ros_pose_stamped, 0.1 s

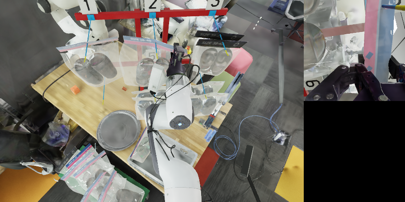R 747 -86 852, 98 -21 -3, 0 -16 99, 42. Camera 190 140 1439, 49 -12 -86, -22 -98 1
pose: {position: {x: 0.7468, y: -0.0865, z: 0.8520}, orientation: {x: 0.593, y: 0.406, z: 0.476, w: 0.506}}
gripper: {position: 0.0419}

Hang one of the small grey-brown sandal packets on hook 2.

pose: {position: {x: 0.7579, y: -0.0864, z: 0.8501}, orientation: {x: 0.595, y: 0.407, z: 0.475, w: 0.504}}
gripper: {position: 0.0011}
